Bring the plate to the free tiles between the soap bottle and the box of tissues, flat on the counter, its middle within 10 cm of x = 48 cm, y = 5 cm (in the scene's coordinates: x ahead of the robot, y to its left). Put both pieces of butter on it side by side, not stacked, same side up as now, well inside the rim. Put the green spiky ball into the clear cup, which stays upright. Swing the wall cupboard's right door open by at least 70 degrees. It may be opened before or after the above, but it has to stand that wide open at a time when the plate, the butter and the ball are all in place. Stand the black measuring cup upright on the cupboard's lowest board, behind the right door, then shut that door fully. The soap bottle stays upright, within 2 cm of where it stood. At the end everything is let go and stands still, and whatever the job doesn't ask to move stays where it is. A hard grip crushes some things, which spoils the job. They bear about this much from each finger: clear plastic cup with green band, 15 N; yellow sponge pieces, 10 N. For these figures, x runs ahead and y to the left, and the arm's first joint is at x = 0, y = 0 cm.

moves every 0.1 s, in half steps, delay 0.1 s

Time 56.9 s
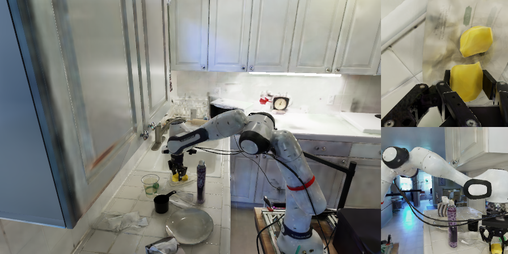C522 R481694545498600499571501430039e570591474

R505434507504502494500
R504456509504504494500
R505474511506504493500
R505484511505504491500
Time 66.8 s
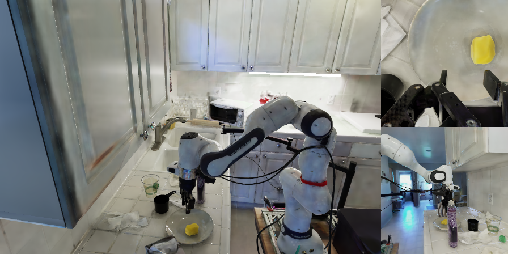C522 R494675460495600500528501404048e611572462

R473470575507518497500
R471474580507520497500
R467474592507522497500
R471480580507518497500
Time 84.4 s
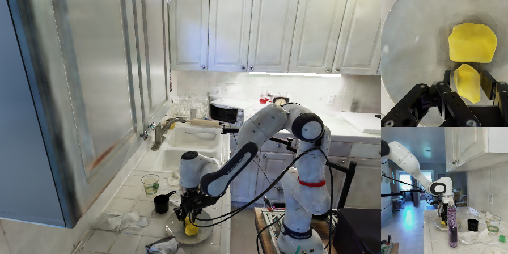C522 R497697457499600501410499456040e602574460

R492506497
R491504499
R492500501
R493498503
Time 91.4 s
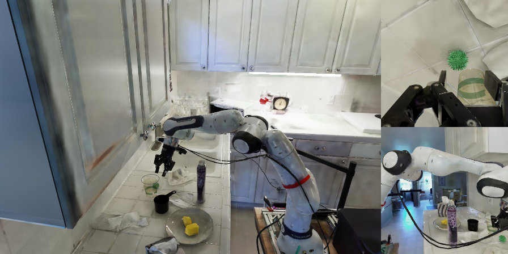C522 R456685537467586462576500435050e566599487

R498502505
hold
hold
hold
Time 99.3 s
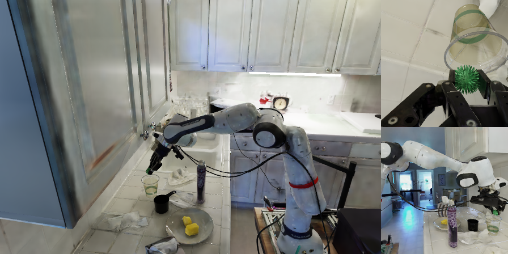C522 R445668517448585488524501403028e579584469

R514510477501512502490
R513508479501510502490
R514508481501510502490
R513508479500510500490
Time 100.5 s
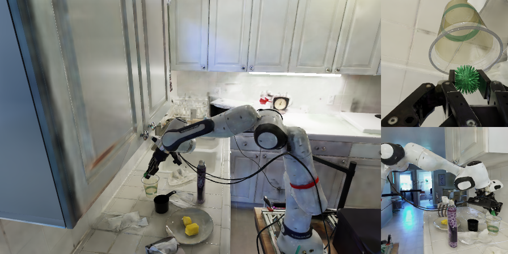C522 R443671512447584492516501401028e579584467

R517498495
R512496497
R507496501
R503498503
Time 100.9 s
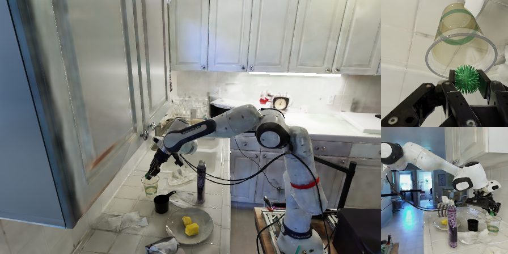C522 R445671511447584492516501401028e580583467

hold
R496502502
R496502502
R496502502
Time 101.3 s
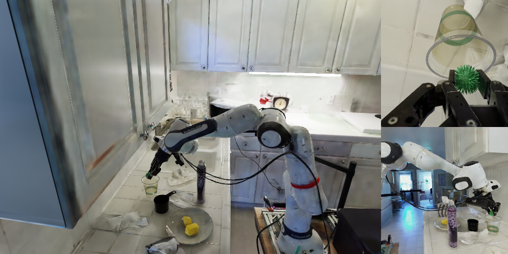C522 R445671511447584492516501401028e581583467

R496502502
R496502502
R496502502
R496502502
R496502502
R496502502
R496502502
R496502502
R496502502
R496500502
R496500502
R496498502
R496498502
R493504503498500496490
R492510506499500494490
R490518507499500487490
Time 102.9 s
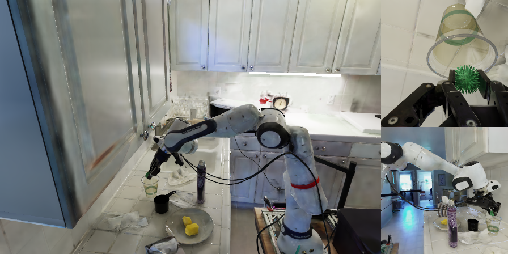C522 R445671512447585493516502401028e579583467

R489524505499500483490
R489528505500502480490
R490530502500502480490
R494530501500502480490
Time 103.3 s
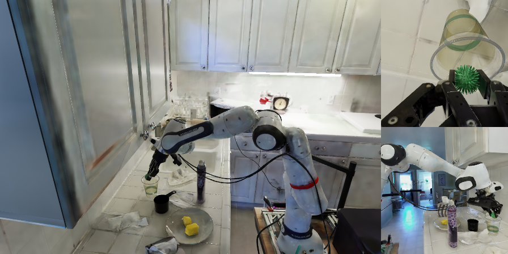C522 R444674513453588494517502401028e576585467

R496530500500502480490
R498528501500502480490
R500528500500502480490
R500526500498502481490
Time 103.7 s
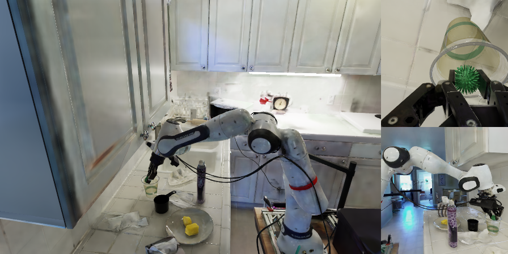C522 R443679513462593495517502401028e571589466

R500524500499502483490
R500520500500502485490
R500518500500502485490
R501518497498502486490
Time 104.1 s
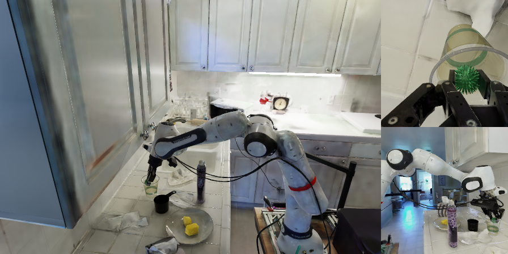C522 R443682513468595496517502401028e568591466

R502518499498502486490
R502512499497502488514
R502508499499502492509
R503504501498502494509
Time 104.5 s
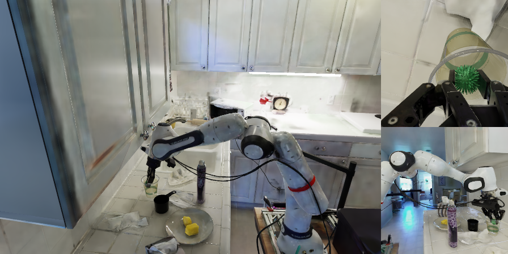C522 R443684513474596497517501402035e566593466

R504504500
R506502499
R506502498
R506502498
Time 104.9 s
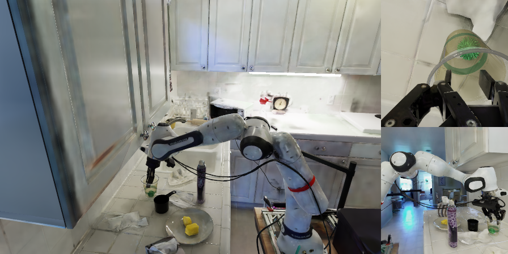C522 R443684513474597497517501401037e565594466

R504502498
hold
hold
hold
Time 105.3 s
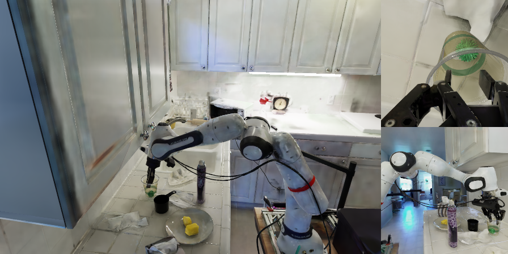C522 R443684513475597496516500401037e565594466

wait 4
R500496500500500504500
R499490498499500507500
R497482499499500513500
R497474499499500518500
R500466496496500521500
R504460490495498524500
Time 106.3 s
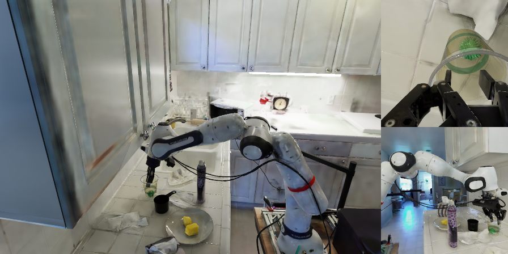C522 R442683514472596497515501401037e566593467

R509456485494498527500
R511454485494496527500
R515456485494496527500
R517456484494496527500
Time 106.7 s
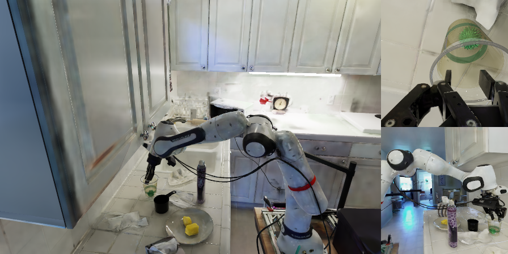C522 R441680514464593496515501401037e569591467

R522458484494498527500
R524458481496498526500
R528458479496498526500
R532458478496496526500
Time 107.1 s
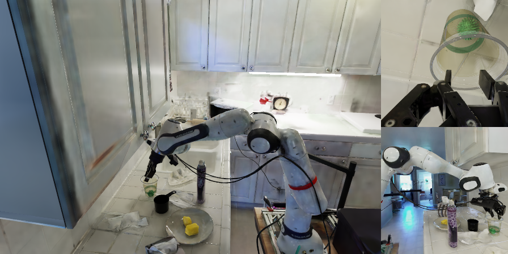C522 R441675514454589494515500401037e574587467

R543446464497500523500
R553436451499502522500
R569412427497506523500
R582396406496508526500
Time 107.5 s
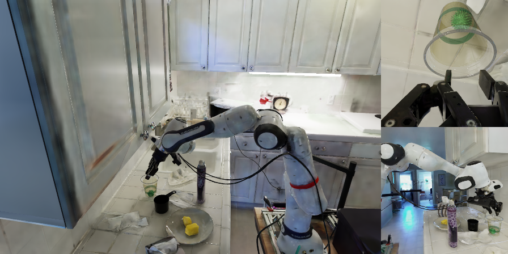C522 R443669511447585493514501401037e580583467

R592382394493510525500
R582414417495508519500
R587414419496508517500
R587412424496510517519
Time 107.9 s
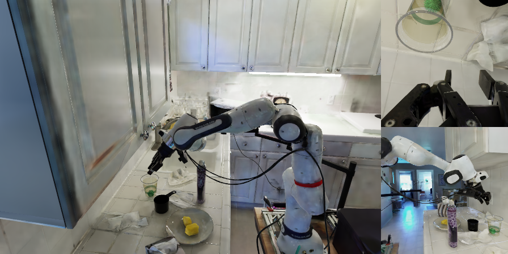C522 R449654499439579493510500401037e595576465

R588400415497510519519
R589386403496510521516
R590380401496510521507
R590378405496510521500
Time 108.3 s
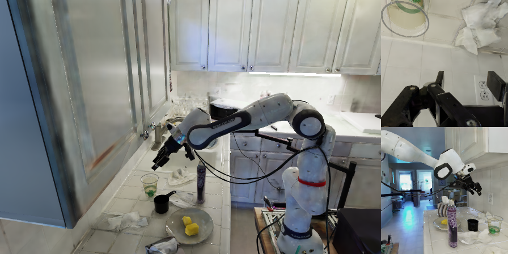C522 R458637485432573496505499400056e613572464

R586380411498508520500
R582380417500508520500
R577382420500510520500
R571382422501510517500
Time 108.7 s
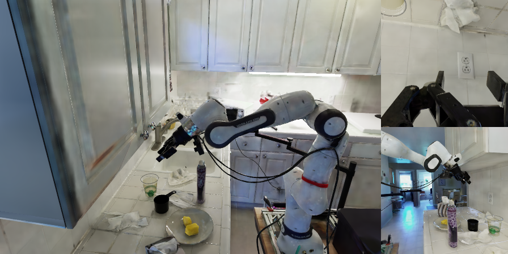C522 R465619472426567497502498400056e627572461

R567384423500510515500
R561384424501510513500
R556380426501512513500
R547376426503514512500
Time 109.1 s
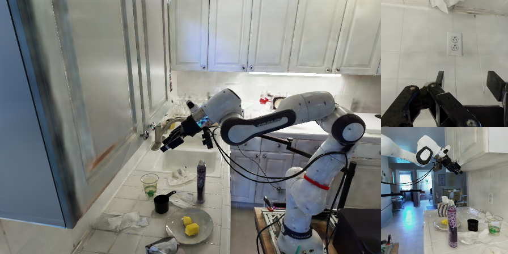C522 R472601459421561500498498400056e638573456

R540372426503514512500
R532372428504516514500
R528372427504516514500
R521388437505516511500
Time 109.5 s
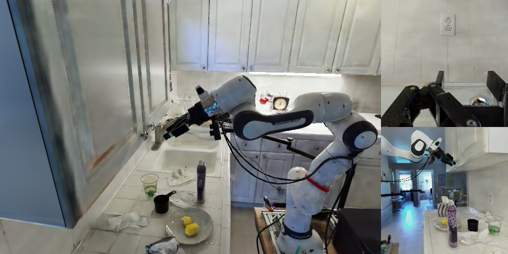C522 R476581446417555507492499400056e643575449

R516402445504516509500
R511438469503512507500
R506466489502506504500
R505486502
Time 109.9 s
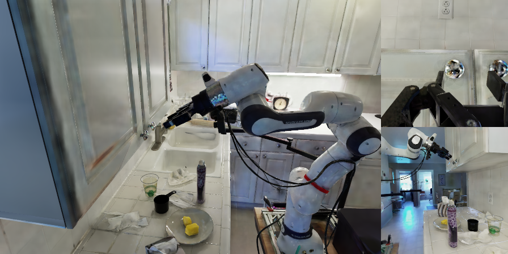C522 R478568437415551513485501401056e643576444

R505494507
R504496505
R505496502
R504496500
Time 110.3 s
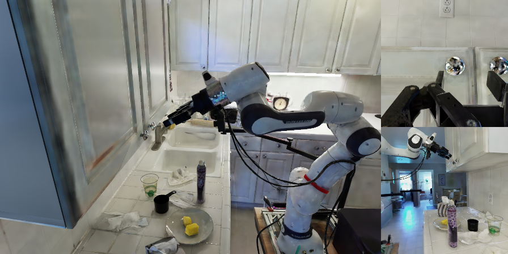C522 R478567438415551514485501401056e643576443

R504498500
R504498500
R504500500
R505500502
R504500500
R503500501
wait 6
R484510509
R465518515
R451526519
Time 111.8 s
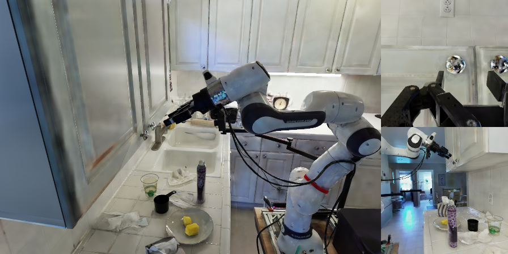C522 R478567438415551514484501401056e643576443

R438528518
R436526512
R437520505
R445514498
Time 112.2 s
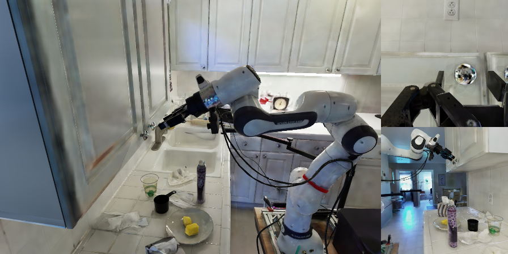C522 R473572442416552515483501401056e639575444

R450508495
R457502492498498505500
R461498490498498505500
R466496491498498505500
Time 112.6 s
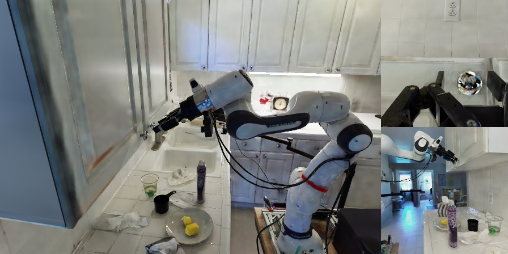C522 R468575443416553515484502401056e635574445

R469494489498500505500
R472492490498500505460
R476490489498500505460
R478490490496498506460
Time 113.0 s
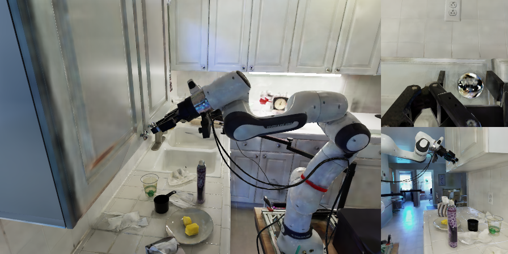C522 R467576443416553515484502401043e634574445

R480490493496498506460
R479492502496500506467
R479492502496500506466
R479492502496500506466
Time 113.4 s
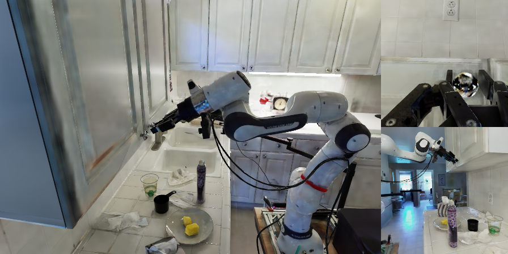C522 R467575442416552515484502401034e634574445

R479492502496500506490
R479492502496500506490
R479492502496500506490
R479492502496500506490
R489492500496496506490
R497492499496494506490
R516492497496488506490
R537492495496480506490
R564492497496472506490
R586492498498466505490
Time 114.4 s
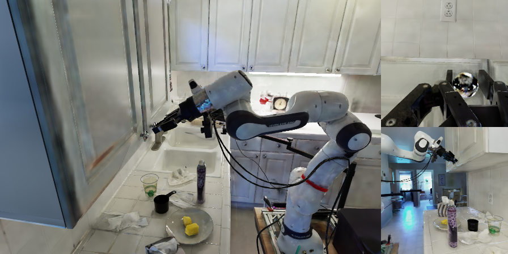C522 R470575442416553509490502400034e638574447

R571492498499474507490
R577492502499472507490
R583490506499470507490
R586492509499468507490
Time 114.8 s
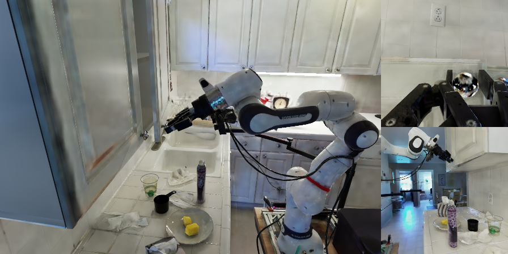C522 R479575442415553499502501400034e646576452

R595490514499466507490
R601490518498464505490
R605490523498464505490
R580490518496472506490
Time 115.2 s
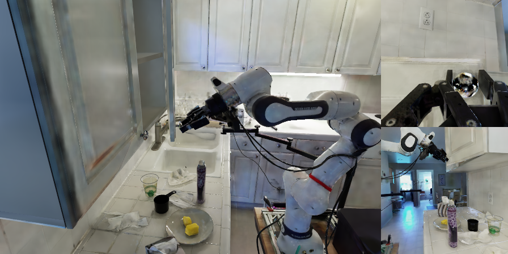C522 R494575444417553484520501402034e658580462

R577490524496472506490
R579490527496470506490
R588490534496468506490
R570490527496474506490
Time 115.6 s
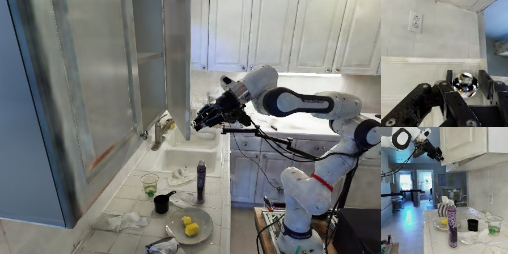C522 R504576447419553474531501405034e666585470

R571490533496472506490
R572490537496472506490
R580490544496468506490
R562490534496474506490
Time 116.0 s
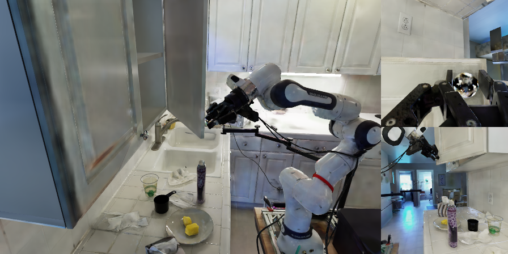C522 R515576452424553463544501410034e672592478

R563490541493472505490
R563488545493472505490
R569488551495468504490
R552488541495474504490
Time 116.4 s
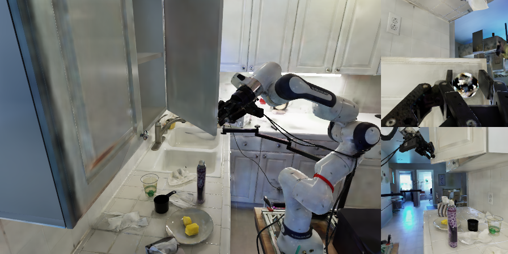C522 R525576458429553453556501417034e676598486

R552488545494474502490
R553488549496472502490
R559488557496468502490
R545488544496474502490
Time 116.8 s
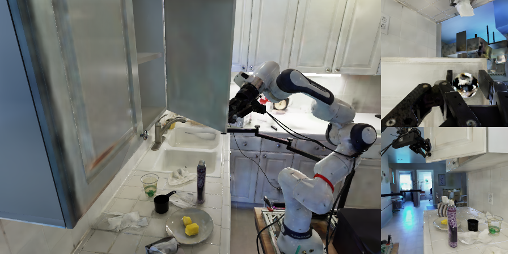C522 R534576466436552443567501425034e678604492

R543488551496472502490
R545488555498470501490
R552488565498466501490
R539488551498474501490
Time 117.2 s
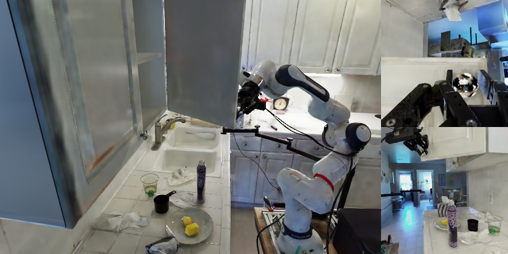C522 R541576475444551435576501435034e677607498

R537488556498472501490
R537488560500470500490
R541488572500466500490
R532488556500472500490
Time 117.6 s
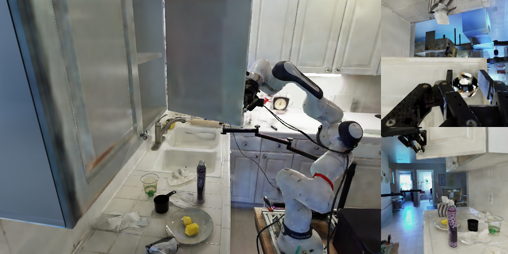C522 R548576484453550428584501446034e674609505

R527488554500474500490
R523488549500476500490
R520488548502476499490
R519488544502478499490
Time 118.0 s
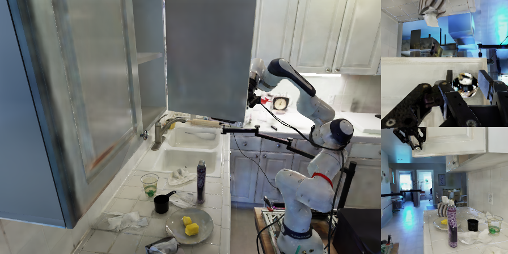C522 R552576493461550422590501456034e668610512

R514488533502482499490
R511488526502484499490
R509488520502486499490
R507488517502488499490
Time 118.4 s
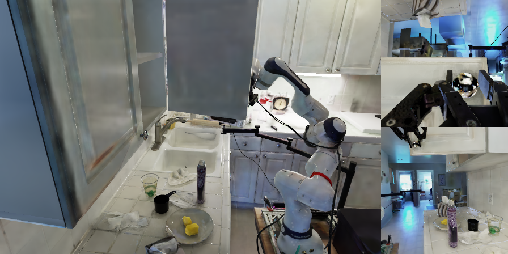C522 R554576499468549419593501463034e663611516

R506488515502488499490
R506488515502488499490
R506488515504488498490
R505488513504490498490
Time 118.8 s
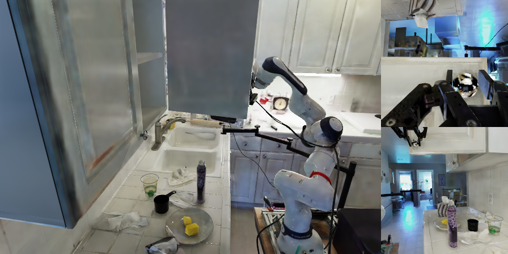C522 R555576502470549418594501466034e661611518

R503488507504492498521
R503488501504494498521
R501488497504494498521
R494486496502496499514
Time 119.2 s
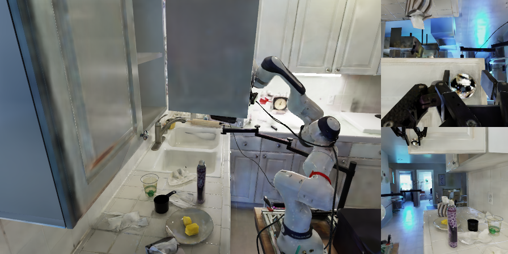C522 R557576504473550417595500470046e659612520

R487486495502498499505
R484486494
R484486494
R490488496
